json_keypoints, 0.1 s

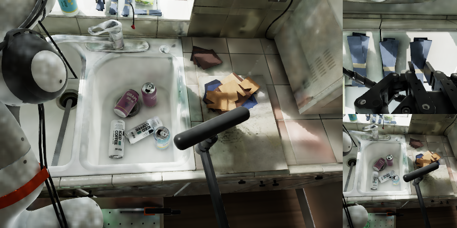R 786 -24 124, 17 9 -98, -6 99 8, 21. Camera 29 -212 740, 42 -11 -90, -1 -99 11
{"arm": {"points": [765.5, -34.4, 241.7, 787.4, -44.4, 122.4, 784.8, -3.1, 125.6]}}

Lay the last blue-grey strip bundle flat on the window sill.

{"arm": {"points": [767.1, -33.8, 224.3, 787.5, -32.3, 105.7, 786.2, -12.4, 107.4]}}
